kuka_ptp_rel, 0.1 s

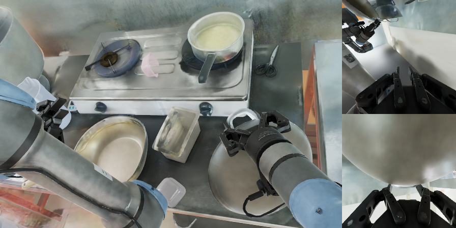R joints -9 -79 -148 8 46 -152, 372 41 272, 77 46 -45, -51 86 0, 73. L joints -12 -108 -108 -177 58 27, 311 451 397, 38 -80 46, 86 49 14, 29. Camera 11 -23 843, 51 34 -79, 20 -94 -27

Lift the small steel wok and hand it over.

R: PTP_REL {A1 -0.13, A2 -0.17, A3 0.22, A4 -0.24, A5 0.08, A6 0.19}
R: GRIP(32.5)
L: GRIP(29.5)
